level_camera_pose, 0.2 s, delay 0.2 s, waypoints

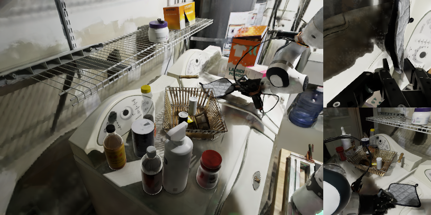R 421 535 937, -55 45 70, -49 -85 17, 25. Camera 593, 0 59 81, 100 0 0
R605634484445545570451415517025

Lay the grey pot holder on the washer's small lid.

R611623475444545570451415516025
